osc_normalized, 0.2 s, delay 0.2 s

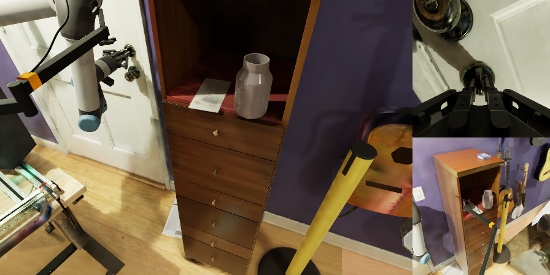R 367 463 -67, 28 96 0, -88 25 39, 14. Camera 863 -617 418, -8 74 -67, 99 10 -1

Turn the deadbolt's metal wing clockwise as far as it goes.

[0.002, -0.002, 0.001, 0.049, 0.152, 0.003, 0.69]
